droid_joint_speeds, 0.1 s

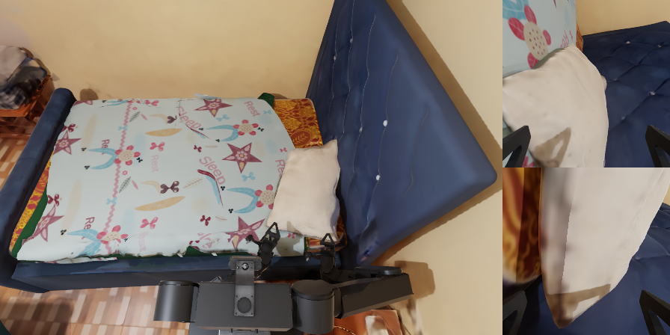R joints -32 62 103 -91 39 -37 64, 347 -396 80, 94 -23 -25, 30 24 92, 99. L joints 5 3 -54 92 86 19 37, 380 -112 145, 96 -26 -10, 4 -23 97, 99. Camera -114 -18 1393, 56 1 -83, 2 -100 1

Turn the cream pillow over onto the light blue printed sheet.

[-0.06, -0.05, -0.03, 0.12, -0.17, 0.03, -0.21, 0.01, 0.00, 0.00, 0.00, 0.00, 0.00, 0.00, 0.00, 0.01]
